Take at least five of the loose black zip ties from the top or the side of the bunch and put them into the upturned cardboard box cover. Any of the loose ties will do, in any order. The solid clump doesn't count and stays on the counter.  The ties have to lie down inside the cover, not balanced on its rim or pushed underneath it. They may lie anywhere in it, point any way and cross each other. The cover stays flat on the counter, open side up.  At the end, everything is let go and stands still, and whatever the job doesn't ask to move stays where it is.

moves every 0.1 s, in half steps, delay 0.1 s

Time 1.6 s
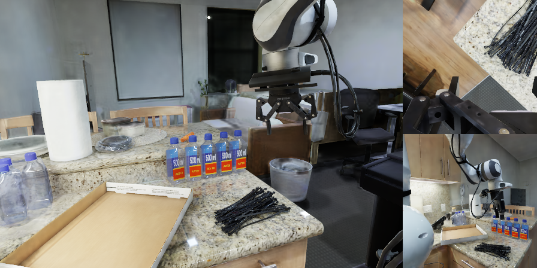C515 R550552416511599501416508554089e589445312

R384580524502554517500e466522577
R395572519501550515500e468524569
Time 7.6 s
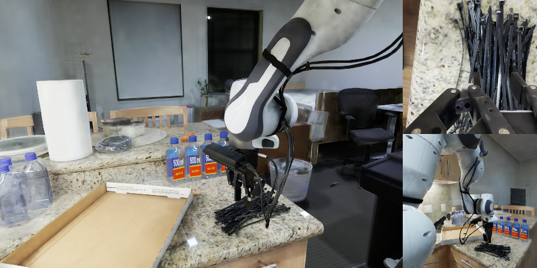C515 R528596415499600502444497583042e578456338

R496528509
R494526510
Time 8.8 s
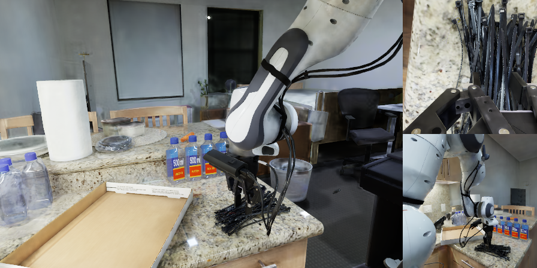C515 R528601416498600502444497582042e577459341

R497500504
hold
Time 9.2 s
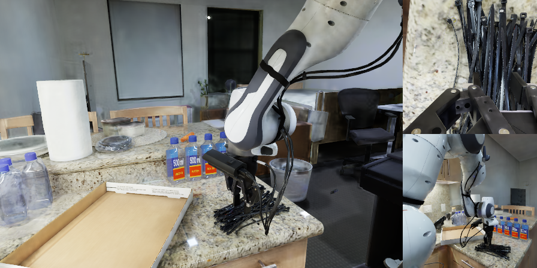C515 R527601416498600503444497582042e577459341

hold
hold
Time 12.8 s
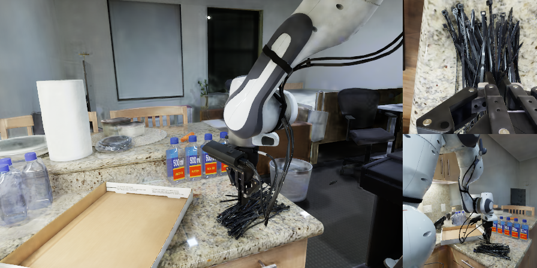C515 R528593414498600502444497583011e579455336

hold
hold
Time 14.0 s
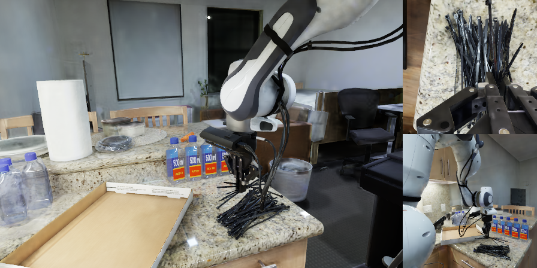C515 R524580413498600501443498582010e581451329

R414450473
R416478474
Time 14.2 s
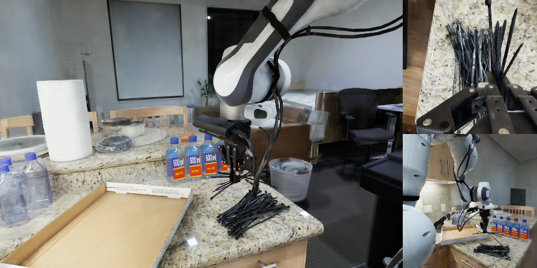C515 R518574411498600502442497581010e581450327

R413496476
R410504479501506497491
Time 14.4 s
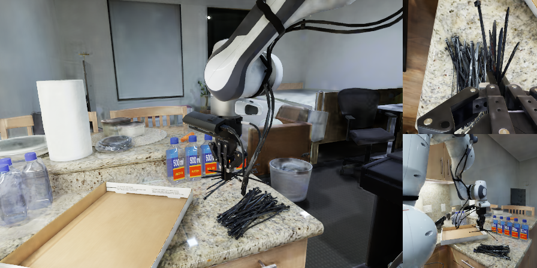C515 R511572407497600502442497581008e579450326

R414508486501506497492
R410512488500506496492
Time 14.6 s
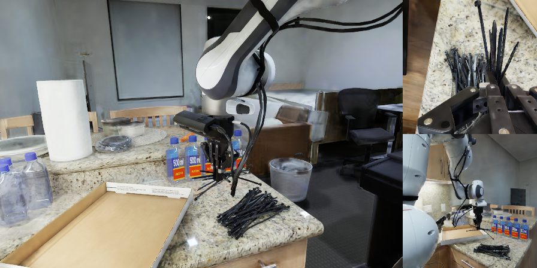C515 R506572405497600501442497581008e578451326

R407514490500506496492
R411514494502506495492
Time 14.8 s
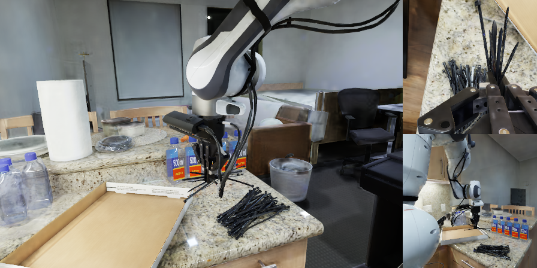C515 R500572403497600501442498581008e576452327

R406514493503504496492
R403514492503504496492
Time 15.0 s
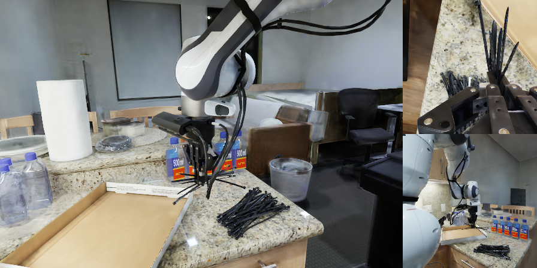C515 R494572401497600500442498581008e574453328

R409514493503506496492
R406512493503506496492
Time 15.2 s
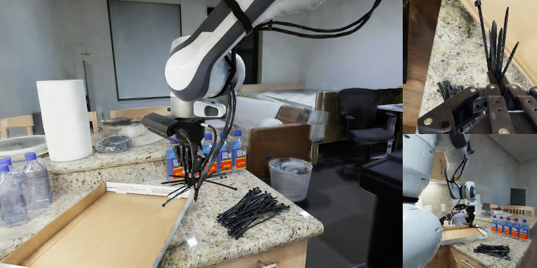C515 R486572398497600500441498581008e571455330

R403512492502506495492
R409514493502506495492
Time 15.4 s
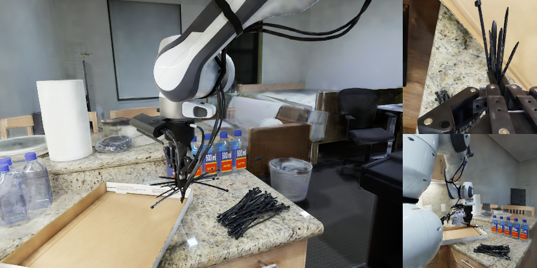C515 R482572397497600500441499581008e569456331

R403514492503506496492
R401516493503506496492
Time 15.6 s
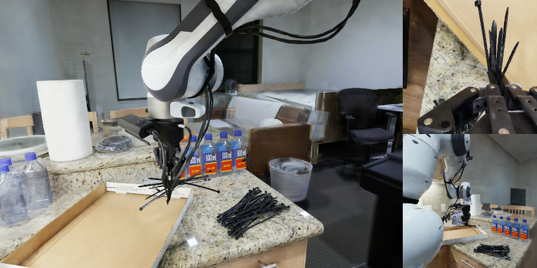C515 R475572395498600500441499581008e566458332

R407516494503506496492
R401516493503506496492
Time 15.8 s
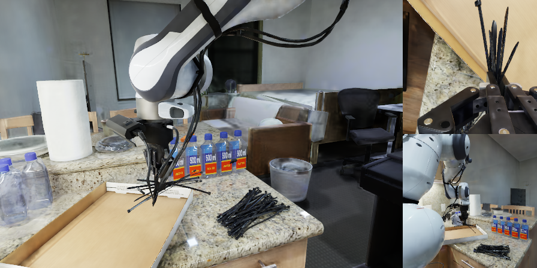C515 R469572393498600499441499581008e563460333

R399516492503506496492
R404516494503506496492
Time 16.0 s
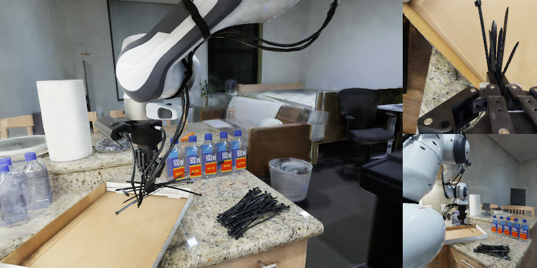C515 R463572391498600499441500581008e560463334

R401516493504506495492
R397516493504506495492
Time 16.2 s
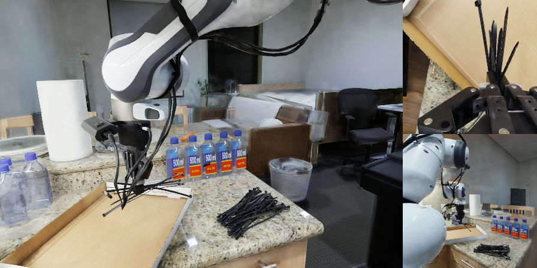C515 R457572389498600498441500581008e556465335

R402518494504506495492
R397520493505506497492
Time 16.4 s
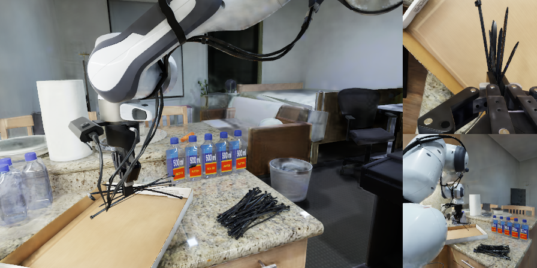C515 R451571387499600498441501581008e553469336

R395524494505506497492
R402524494505508497492
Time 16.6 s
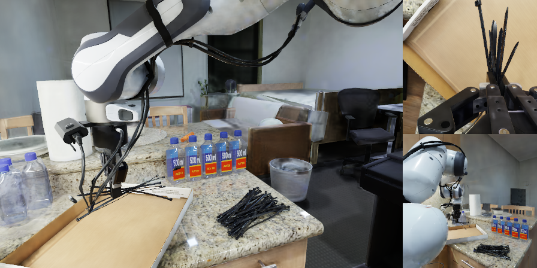C515 R443572384499600498441501581008e548473337

R409546498505508497492
R414566500505508497492
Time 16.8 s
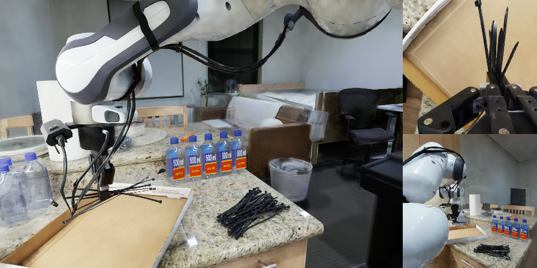C515 R438572383499600497441501581008e545477337

R429574506505508497492
R447592512507506496492
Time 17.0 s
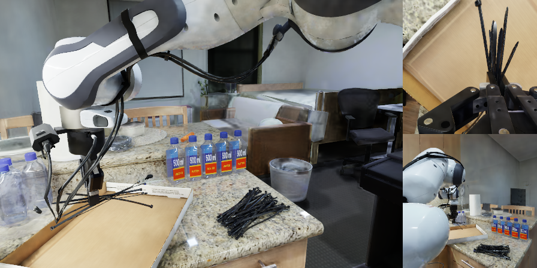C515 R433576381499600497441502581008e541481337

R465600516507506496492
R475600517507506496492
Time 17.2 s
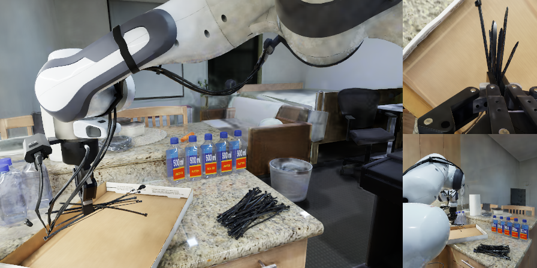C515 R431582381500600496441503581008e539486338

R478592518508508498492
R479578520510506502492
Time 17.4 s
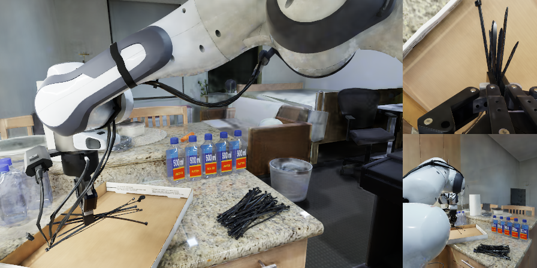C515 R432588381501600495441505581008e537490339

R478566518510506502492
R480556517512506501492
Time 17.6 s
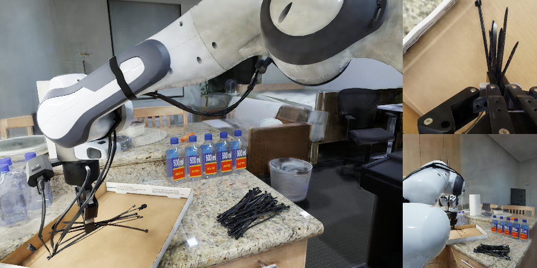C515 R431593381501600495441505581008e536492340

R481548515512506501492
R481536515512506501492
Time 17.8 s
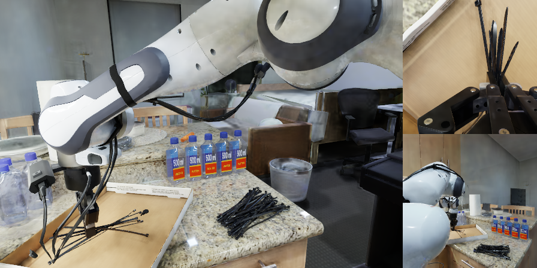C515 R431595381501600495442505581008e536493340

R482534514510506502492
R483534515510506502492
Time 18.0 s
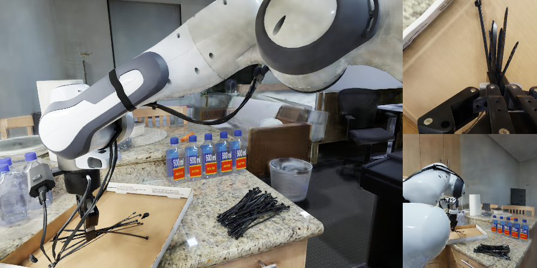C515 R431597381501600495442505581008e535494340

R483536515510506502492
R483540515510506502492
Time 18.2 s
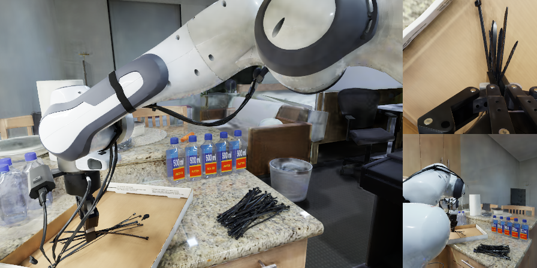C515 R431598381501600495442505581008e535495340

R483538515512506501492
R483532515512504501492
